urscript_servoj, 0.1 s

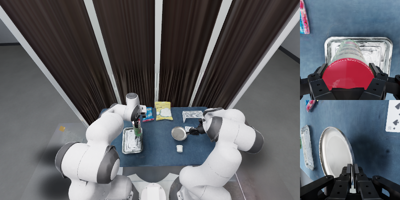R joints -33 21 6 -133 50 117 -107, 434 -300 83, 4 77 -63, -4 -63 -77, 3. L joints -3 -9 -10 -139 -2 130 26, 454 143 229, 0 0 -100, -99 -12 0, 64. Camera -105 2 1150, 66 3 -75, 1 -100 -3
servoj([-0.5780, 0.3662, 0.1084, -2.3251, 0.8727, 2.0411, -1.8701]) # right
rq_move(246) # right
servoj([-0.0506, -0.1577, -0.1820, -2.4326, -0.0321, 2.2737, 0.4590]) # left
rq_move(64) # left

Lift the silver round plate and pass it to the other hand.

servoj([-0.5697, 0.3599, 0.1044, -2.3299, 0.8724, 2.0442, -1.8640]) # right
rq_move(255) # right
rq_move(184) # left
